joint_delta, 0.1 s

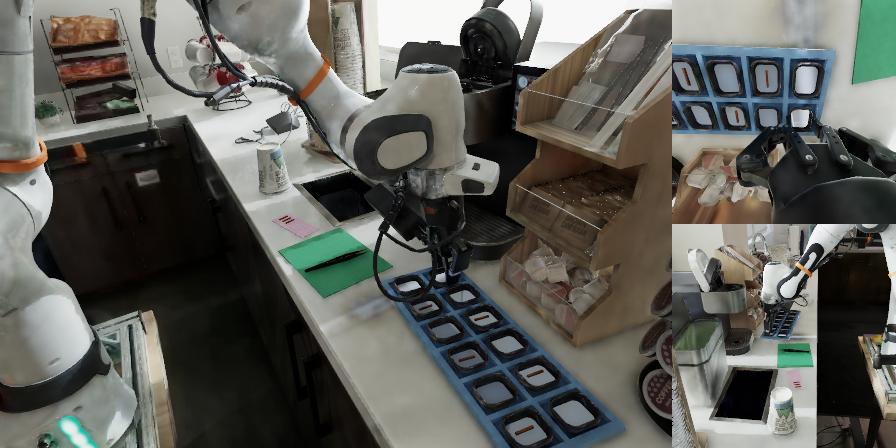R joints -10 20 2 -124 -2 151 1, 591 -74 21, 12 -2 -99, 13 99 0, 41. Camera 193 -551 468, 34 80 -49, 89 -44 -9

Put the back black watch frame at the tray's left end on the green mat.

R497479503499509478494460
